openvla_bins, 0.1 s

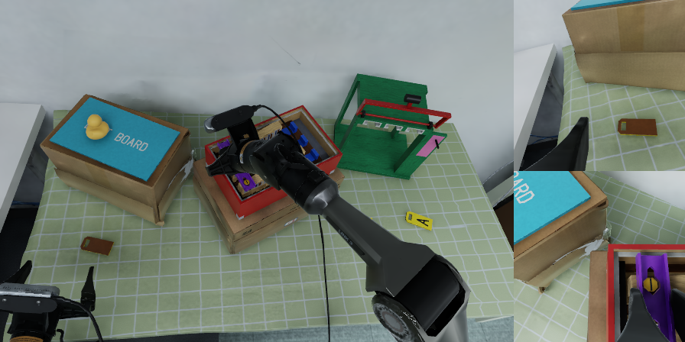R -51 -32 724, -36 -5 93, 87 -38 31, 23. L -367 187 655, -9 -61 79, 95 18 25, 100. Camera 849, 9 -51 -86

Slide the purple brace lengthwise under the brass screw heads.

128 127 127 128 128 128 42 128 128 128 128 128 128 255
